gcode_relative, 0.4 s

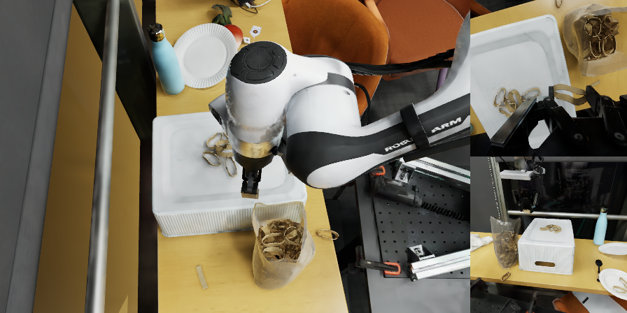R 630 33 278, -1 4 -100, 7 100 4, 52. Camera 640 332 985, 4 -44 -90, -100 -6 -1

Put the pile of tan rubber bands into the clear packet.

G91 G1 X-21.2 Y42.4 Z0.1 A0.1 B0.1 C11.2 S11.6
